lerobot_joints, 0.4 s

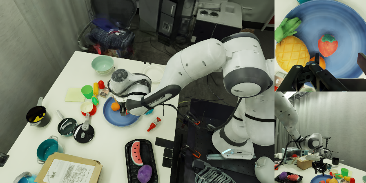R joints 8 20 -8 -118 -7 140 -5, 600 -15 114, 3 -13 -99, -20 97 -13, 69. Camera 403 452 975, 15 -57 -81, -97 -25 0
{"j1.pos": 8.0, "j2.pos": 19.6, "j3.pos": -7.7, "j4.pos": -117.9, "j5.pos": -7.3, "j6.pos": 139.9, "j7.pos": -5.4, "grip.pos": 79}

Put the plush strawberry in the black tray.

{"j1.pos": 7.0, "j2.pos": 22.9, "j3.pos": -7.9, "j4.pos": -115.3, "j5.pos": -6.3, "j6.pos": 140.1, "j7.pos": -4.8, "grip.pos": 79}
